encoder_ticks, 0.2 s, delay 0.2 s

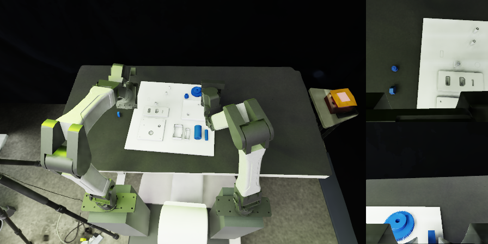R joints 20 112 49 44 22 7, 481 -138 49, 95 -5 -31, -5 -100 1, 31. L joints -9 90 68 -35 -6 -8, 363 201 113, 55 1 -84, 1 -100 0, 31. Camera -172 -42 878, 52 3 -85, 3 -100 -1
2271,3325,2606,2548,2294,2128,31,1941,3073,2822,1649,1984,1955,31

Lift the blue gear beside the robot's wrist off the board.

2247,3352,2635,2517,2251,2126,31,1941,3073,2822,1649,1984,1955,30
